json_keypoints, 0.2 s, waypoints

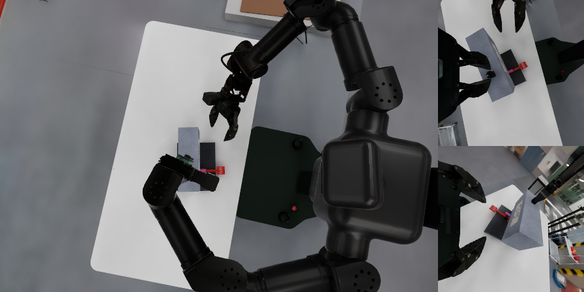R 401 -93 120, 16 75 -64, 67 -56 -49, 94. L 486 65 216, 1 -1 -100, 20 98 -1, 29. Camera 368 57 1193, 2 -11 -99, -98 -22 1
{"right": {"points": [381.8, -182.6, 197.4, 362.8, -60.6, 148.5, 438.9, -124.6, 92.4]}, "left": {"points": [484.7, 65.6, 335.7, 490.4, 88.8, 215.6, 480.7, 40.3, 215.9]}}

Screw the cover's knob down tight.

{"right": {"points": [382.6, -182.4, 197.3, 362.5, -61.0, 147.6, 438.9, -123.5, 92.5]}, "left": {"points": [481.5, 67.1, 335.1, 478.4, 92.1, 215.1, 485.9, 42.6, 215.0]}}
